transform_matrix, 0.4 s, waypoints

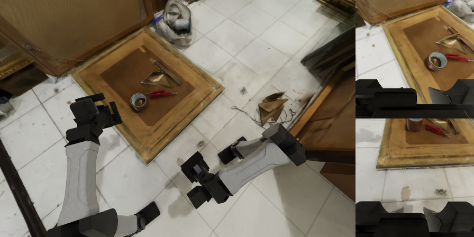R 64 -47 84, 64 6 -77, 12 -99 2, 54. L 466 167 178, 63 -20 -75, -30 -95 0, 73. Camera 120 14 780, 28 -19 -94, -55 -84 1
right matrix: 0.762 0.116 0.637 0.064 0.103 -0.993 0.057 -0.047 0.639 0.022 -0.769 0.084; gripper: 0.054
left matrix: 0.721 -0.297 0.626 0.466 -0.222 -0.955 -0.197 0.167 0.656 0.003 -0.754 0.178; gripper: 0.073

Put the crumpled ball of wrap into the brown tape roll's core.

right matrix: 0.762 0.114 0.637 0.064 0.104 -0.993 0.054 -0.048 0.639 0.025 -0.769 0.084
left matrix: 0.701 -0.293 0.650 0.468 -0.212 -0.956 -0.201 0.170 0.681 0.003 -0.733 0.185; gripper: 0.074
